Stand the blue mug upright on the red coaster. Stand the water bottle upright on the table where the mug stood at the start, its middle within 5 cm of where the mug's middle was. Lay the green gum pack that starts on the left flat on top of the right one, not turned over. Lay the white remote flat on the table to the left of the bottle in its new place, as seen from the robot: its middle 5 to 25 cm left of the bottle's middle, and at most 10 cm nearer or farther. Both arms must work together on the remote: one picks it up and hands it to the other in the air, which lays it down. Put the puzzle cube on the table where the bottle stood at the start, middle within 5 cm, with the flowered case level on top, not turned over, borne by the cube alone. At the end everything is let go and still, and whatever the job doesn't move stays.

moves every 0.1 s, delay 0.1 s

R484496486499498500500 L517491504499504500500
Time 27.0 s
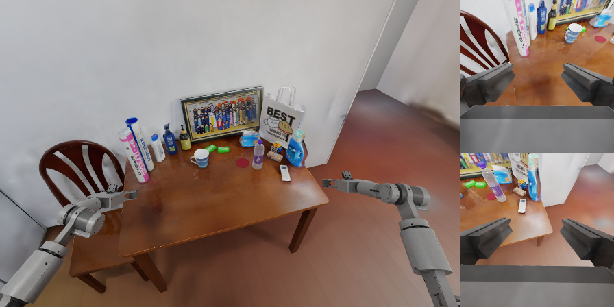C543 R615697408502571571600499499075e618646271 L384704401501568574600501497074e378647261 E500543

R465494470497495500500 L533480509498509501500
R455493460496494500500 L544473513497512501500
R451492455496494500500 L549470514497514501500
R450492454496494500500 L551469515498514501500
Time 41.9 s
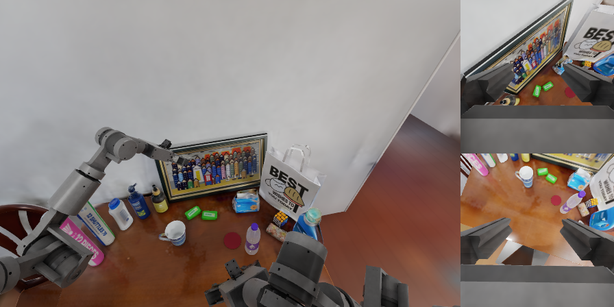C543 R495663303480591537588500548075e568634268 L443661419537576554583499444074e384626309 E500543

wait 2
R500507500e499507500 L500507500e499507499
R500514499e499514500 L501514500e499514499
R500517500e499517500 L500518500e500518499
R500517500e499517500 L500518500e500518499
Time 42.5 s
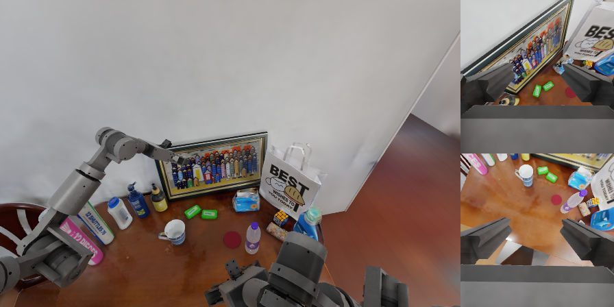C543 R496664306479590537587500548075e569635271 L445662421536576554583500444074e385627311 E500543

R500518500e499517500 L500518500e500518499
R500518500e499517500 L500518500e500518499
R500518500e499517500 L500518500e499518499
R500517500e499517500 L500518500e499518499
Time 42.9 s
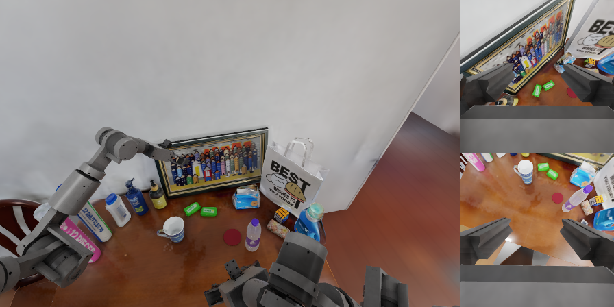C544 R498671301480590537588500548075e571642266 L447669417537576554583500444074e387633308 E500543

R500518500e499517500 L500518500e500518499
R500518500e500517500 L500517500e500518499
R500518500e499517500 L500517500e500518499
R500517500e499517500 L500518500e499518499
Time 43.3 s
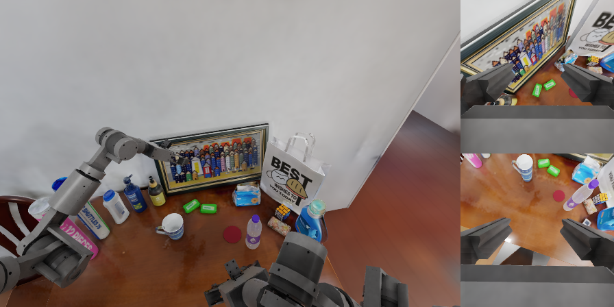C543 R498669299479590537588500548075e571640264 L447667415537576554583500444074e387632305 E500543

R500517500e499517500 L500518500e499518499
R500518500e500517500 L500517500e500518499
R500518500e500517500 L500518500e500518499
R500517501e499517500 L501518500e500518499
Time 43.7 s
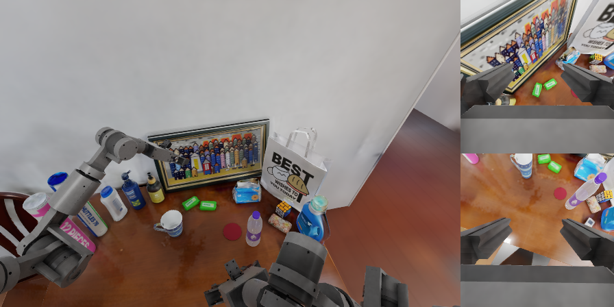C543 R498664300480590537588500548075e571635265 L447662417537576554583500444074e387627307 E500543

R500518500e499517500 L500517500e500518499
R500518500e500518500 L500518500e499518499
R500517500e499517501 L500518500e499518499
R500518500e499517500 L500517500e500518499
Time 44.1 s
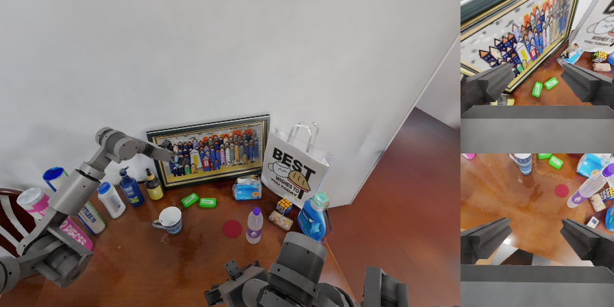C543 R499666301479591537587500549075e572637267 L447664416536576554584499445074e388629306 E500543

R500518500e500518500 L500518500e500518499
R501518500e500517500 L500518500e499518499
R501518500e500517500 L500517500e499518499
R500518500e499517500 L500518500e500518499
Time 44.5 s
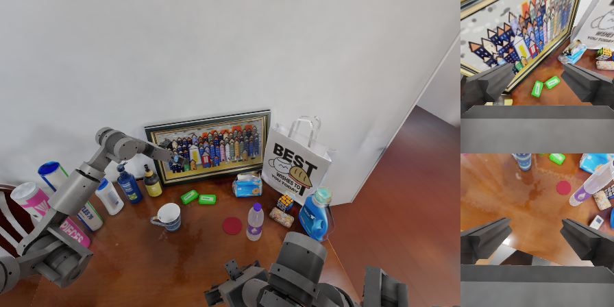C543 R499672303479591537588500548075e572643268 L448670419536576554583499444074e388635309 E500543

R500517500e499517500 L500518500e500518499
R500517500e499517500 L500518500e500518499
R500518500e499517500 L500517500e500518499
R500518500e499517500 L501517500e499518499
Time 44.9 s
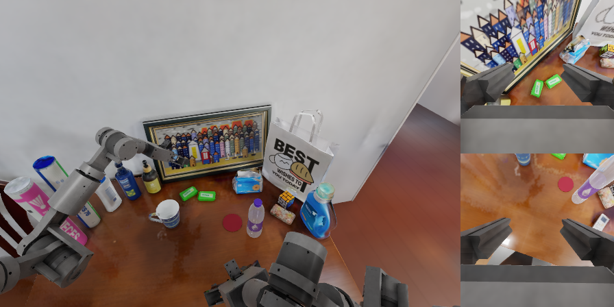C544 R498669298480591537588500548075e571640263 L447667414537576554583499444074e387631304 E500543

R500518500e499517500 L500518500e499518499
R500518500e499517500 L500518500e500519499
R500511500e499511500 L500512500e500512499
R500505500e499505500 L500506500e499506499
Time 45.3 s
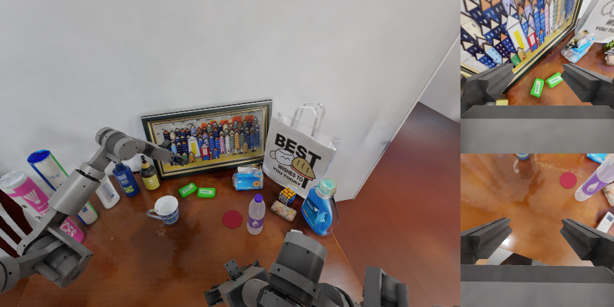C543 R497667301480591537588500548075e570637266 L447665418537576553583499444074e386629308 E500543

R500503500e499503500 L500502500e499504499
R500503500e498503500 L500502500e500504500
R500503500e498504501 L500503499e499505500
R500503500e497505501 L500503500e499506500
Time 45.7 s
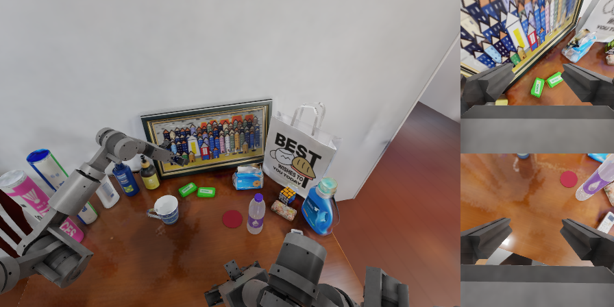C544 R500668299479591537588500548075e573638264 L449666416536576554583499444074e389630306 E500543

R500503500e496505500 L499504500e499507501
R500504500e498504500 L500504500e499505499
R500502500e499503500 L500502500e500503499
R500502501e498503501 L500503500e500504500
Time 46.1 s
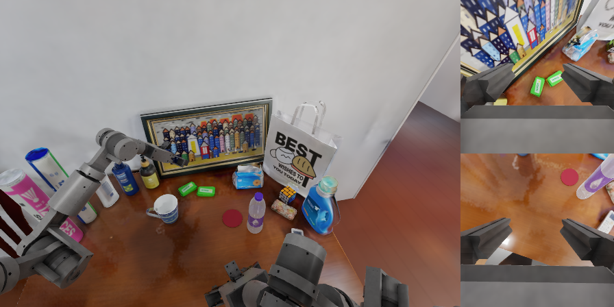C544 R500668299480591537587500548075e573638264 L448666415536577553583499444074e389630306 E500543

R500503500e498504501 L500503500e499505500
R500503500e497505500 L500502500e499506501
R500503500e497505500 L500503500e499506501
R500504500e499504500 L500504500e500505500
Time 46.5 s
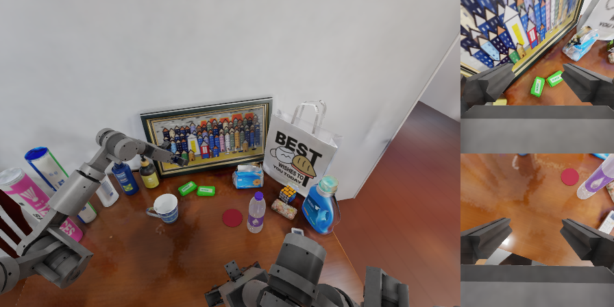C543 R499665300480591537587500549075e573635266 L448664416536577553583500445074e388627307 E500543

R500503500e499502500 L500503500e500503499
Re498502500 Le499503500
Re498502501 Le499503500
Re498502501 Le500503500
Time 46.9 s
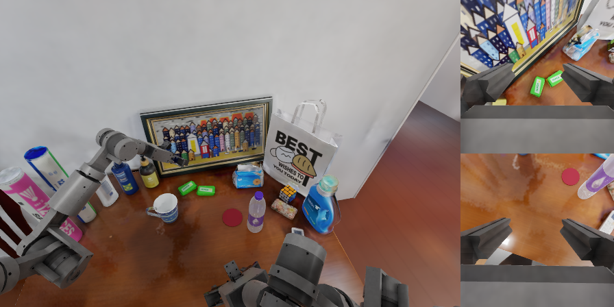C543 R499664300479591537587500549075e572635265 L448663417536577553583500444074e387626307 E500543

Re498502500 Le500503500
Re498502500 Le499503500
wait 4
L497519495497508502500
L493539490494516504500
L491552490492517506500
L492559490492518507500
L498548496495512504500
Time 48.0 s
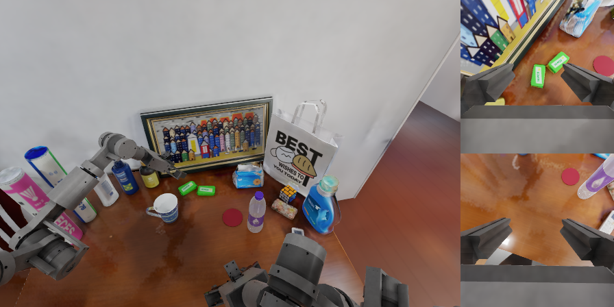C543 R499664300479591537587500549075e573635266 L445681413540584538568501427074e384624310 E500543

L503537501497505502500
L503519501
L502503500
hold
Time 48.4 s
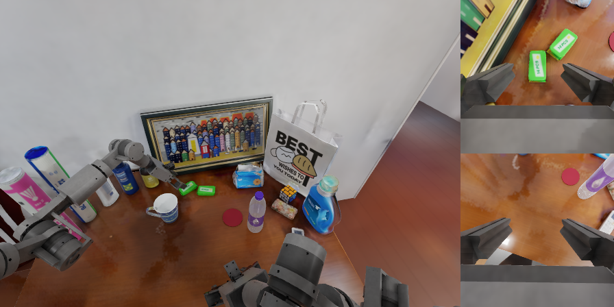C543 R499664300479591537587500549075e573635266 L444695412539587530562500421074e385621314 E500543

hold
hold
L504512503501501500489
L507523506501501500489
L509527507500501500492
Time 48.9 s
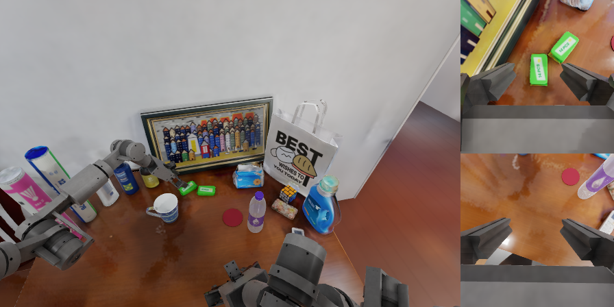C543 R499664300479591537587500549075e573635266 L446697414540586532561501421067e387621314 E500543

L509527507
L508523506
L507521505
L504511503
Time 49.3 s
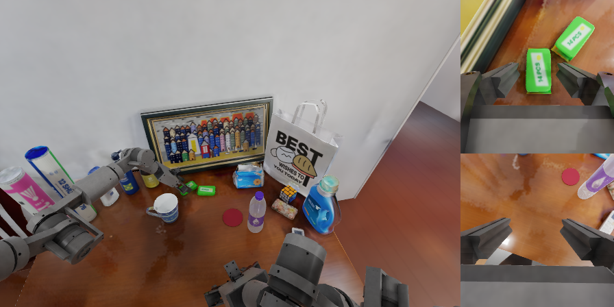C543 R499664300479591537587500549075e573635266 L449709416540586531560501420061e392619317 E500543

L502501501
hold
hold
hold
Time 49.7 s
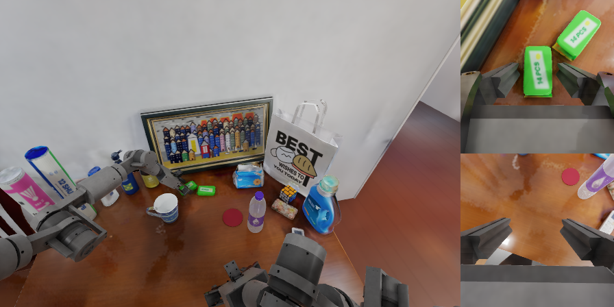C543 R499664300479591537587500549075e573635266 L449711416540587531560501420061e394618318 E500543

L500502500500500500460
L500503500500500500460
L500502500500500500460
L500501500500500500460
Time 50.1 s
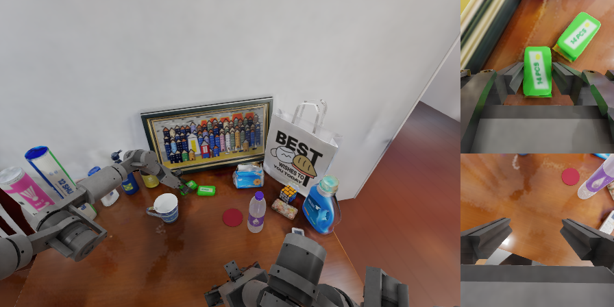C543 R499664300479591537587500549075e573635266 L449711416540586531560501420045e394618318 E500543

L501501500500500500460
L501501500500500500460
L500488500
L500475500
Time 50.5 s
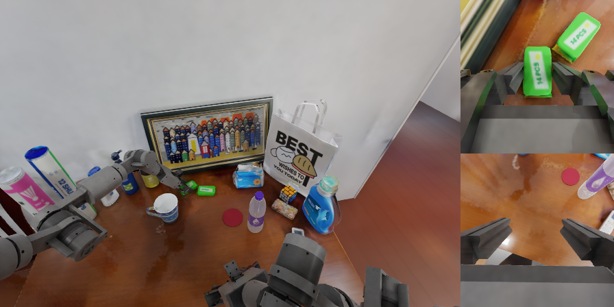C543 R499664300479591537587500549075e572635266 L450709416540586531560500420045e394618318 E500543

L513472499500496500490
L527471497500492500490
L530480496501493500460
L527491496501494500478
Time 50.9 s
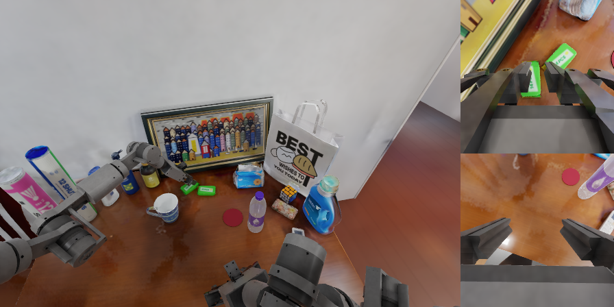C543 R499664300479591537587500549075e573635266 L458697416539586534567500426012e395620316 E500543

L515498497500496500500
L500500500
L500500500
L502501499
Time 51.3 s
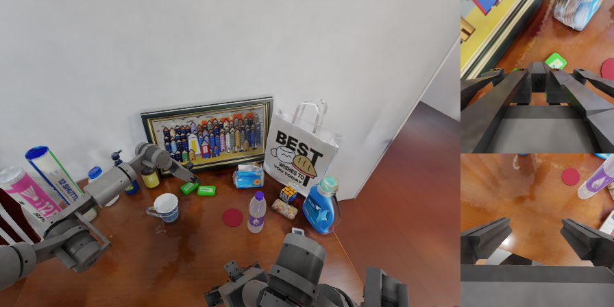C543 R499664300479591537587500549075e573635266 L463696415537586536570500429000e399621314 E500543

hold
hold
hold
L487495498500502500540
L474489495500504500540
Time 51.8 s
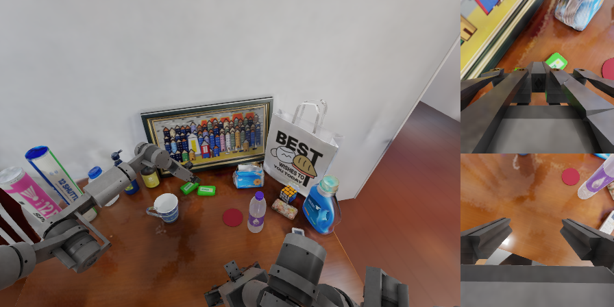C543 R499664300479591537587500548075e573635265 L463695414538586535569500427007e396621314 E500543

L462489493499505500540
L457490492499507501540
L472504498500504501534
L489517502500502500522
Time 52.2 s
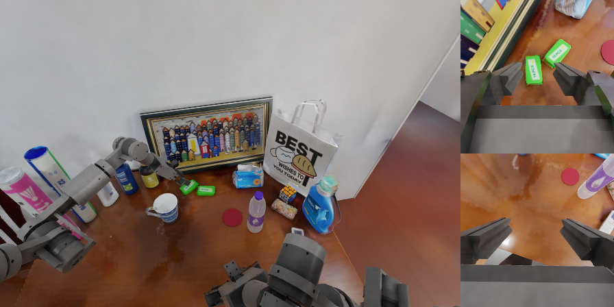C543 R499664300479591537587500549075e572635266 L447691413539586533563501423058e387622313 E500543

L497512501499501500509
L500502500
hold
hold
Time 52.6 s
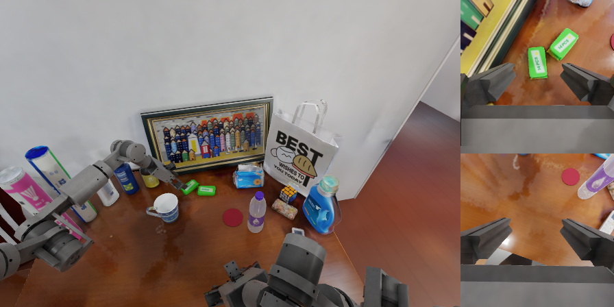C543 R499664300479591537587500549075e573635266 L445696412539587531562500422072e386621314 E500543

hold
hold
L503512502501497500490
L506523505501494500490
L507527505500495500493
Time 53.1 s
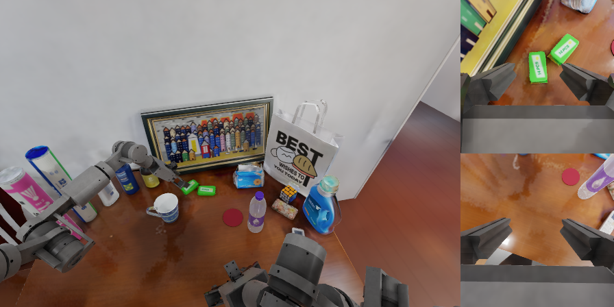C543 R499664300479591537587500549075e573635266 L447697414539586534565500424066e388622313 E500543

L508528505500496500500
L507525505
L507520505
L503510503
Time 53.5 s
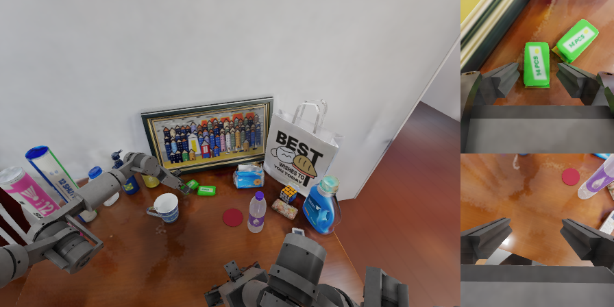C543 R499664300479591537587500549075e573635266 L449710415536586535569500427061e393622313 E500543

L501502501
hold
hold
hold
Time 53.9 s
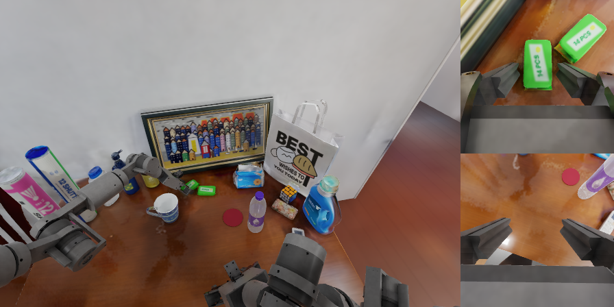C543 R499664300479591537587500549075e573635266 L449711416536587535569500427061e394621314 E500543

L500502500500500500460
L500504500500500500460
L500502500500500499460
L500501499500500500460
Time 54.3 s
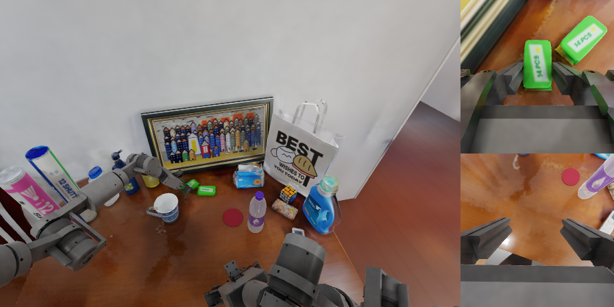C543 R499664300479591537587500549075e573635266 L450711416537586535569500427046e395621315 E500543

L500501500500500500460
L500501500500500500460
L500488500
L500476500
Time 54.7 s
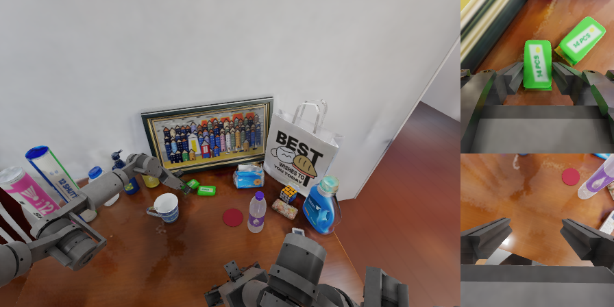C543 R499664300479591537587500549075e573635266 L450711416537586535569500427046e395621314 E500543

L510472496
L521470494500499500490
L523481493
L523491492
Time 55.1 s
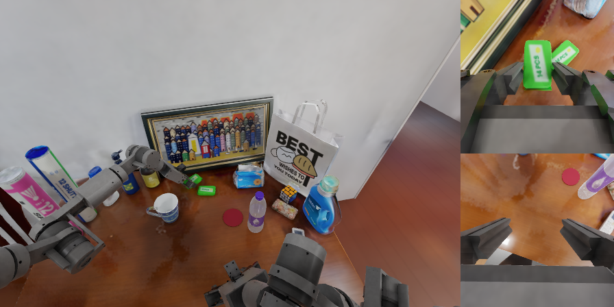C543 R499664300479591537587500549075e573635266 L456698415537586535570499428046e394622313 E500543

L513496496
L503500499
hold
hold
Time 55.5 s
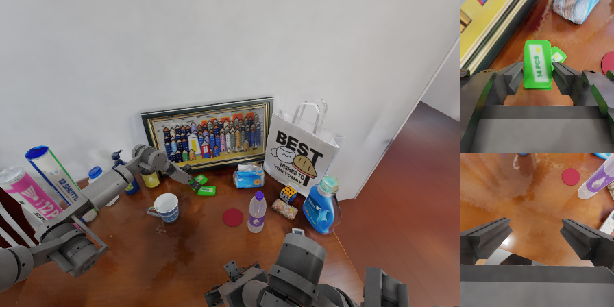C543 R499664300479591537587500549075e573635266 L461697412537586534569499428046e399622312 E500543

hold
L514508496
L529515493
L524521494
L515526496
L507515499
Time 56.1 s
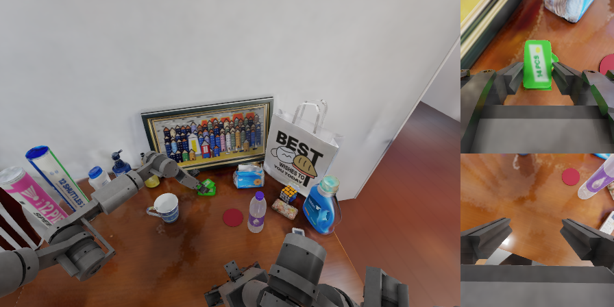C543 R499664300479591537587500549075e573635266 L470704410537586535569499428046e403622312 E500543

L502503499
hold
hold
L500500500500499500517
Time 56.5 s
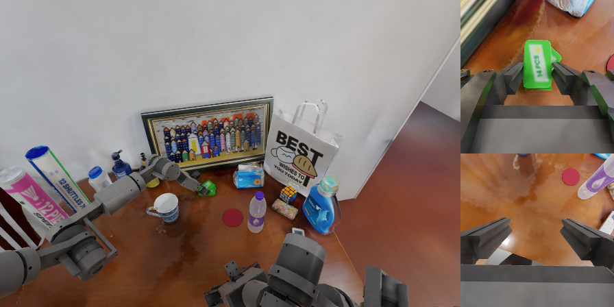C543 R499664300479591537587500549075e573635266 L470707410537586535570499428046e404622312 E500543

L500500500500499500517
L496484496500500500516
L492469492500500500507
L482458486499499500500
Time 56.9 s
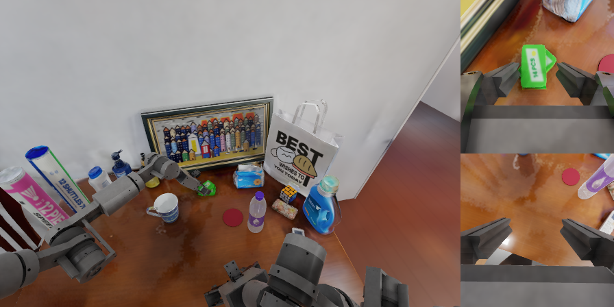C543 R499664300479591537587500549075e573635266 L470701409537586535569499428060e402623311 E500543

L471452480498498501500
L462455477496498501500e467504496
L455462474494497501500e466501498
L449472473493496501500
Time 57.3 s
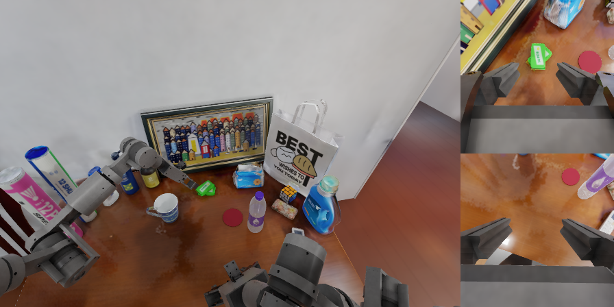C543 R499664300479591537587500549075e573635266 L456682400535588532571497430060e391625308 E500543

L446478472493496501500
L443483472492495501500
L443489470491495501500
L460506479493496501500
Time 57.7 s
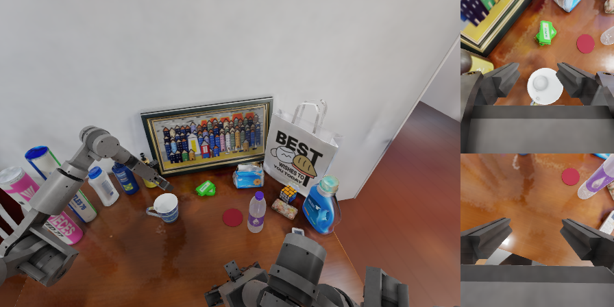C543 R499664300479591537587500549075e572635266 L433673388533592523575490435060e378626306 E500543

L477520489496497500500
L490514494
L497504498
hold
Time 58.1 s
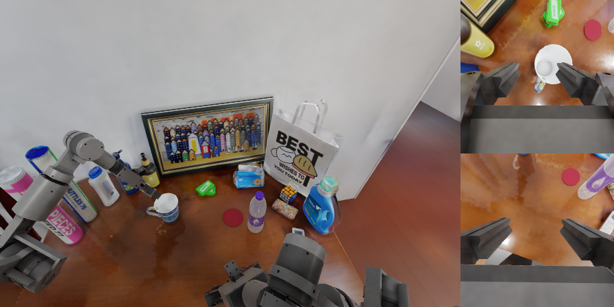C543 R499664300479591537587500549075e573635266 L424677383532593519577486438060e372627302 E500543

hold
L501511502
L503522504
L505527504
L505528504
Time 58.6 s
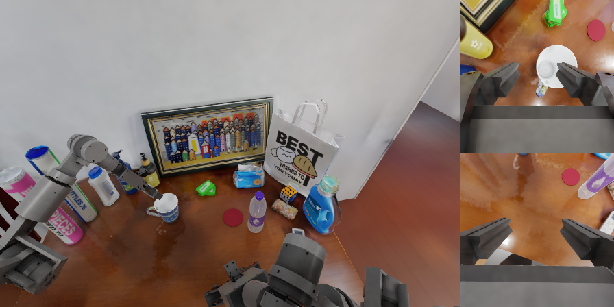C543 R499664300479591537587500549075e573635266 L425682385532593520577486438060e373627301 E500543

L505524503
L504520502
L502511501
L500504500
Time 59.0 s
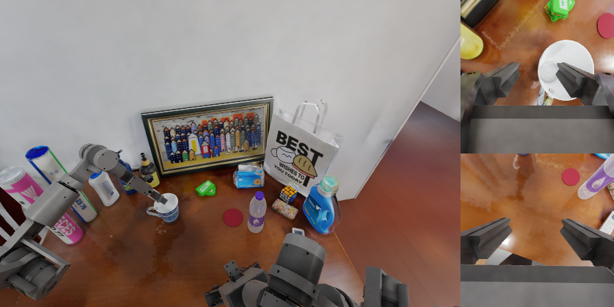C543 R499664300479591537587500549075e573635266 L427691386532593520577486438060e374629300 E500543

hold
hold
hold
L500500500499500500460
L500500500499500500460
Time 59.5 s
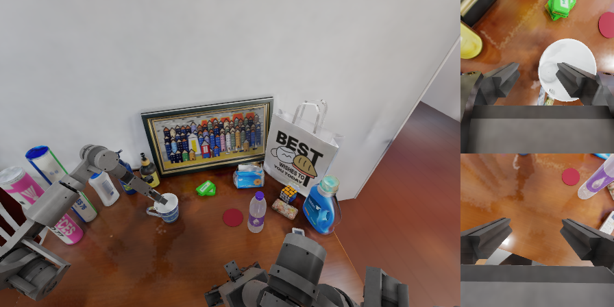C543 R499664300479591537587500549075e573635266 L427692386532593519577486438055e375629300 E500543

L500501500500500500460
L500500500500500500470
L500500500500500500488
L500500500500500500495
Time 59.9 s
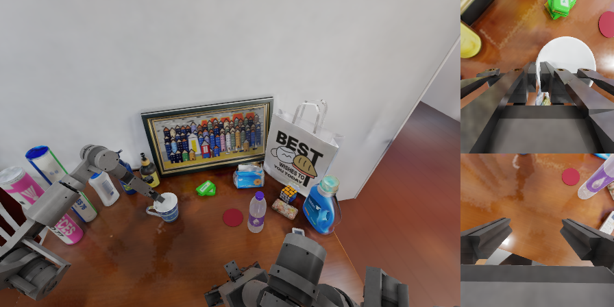C543 R499664300479591537587500549075e573635266 L427692386532593519577486438005e375629300 E500543

L500501500500500500495
L500501500500500500495
L504487499
L507473498
L529477492500499500495
L550486486500498500495
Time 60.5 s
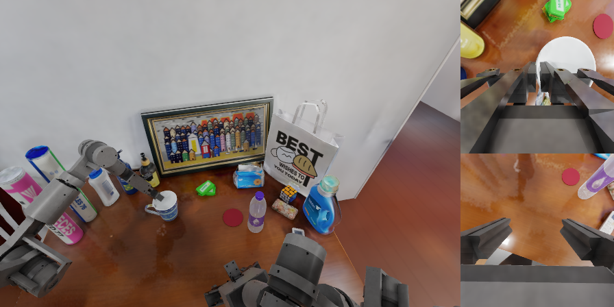C543 R499664300479591537587500549075e573635266 L429687384531593519578486439005e377628301 E500543

L559492483
L560496483500499500495
L560497484500498500495
L560498483500498500495
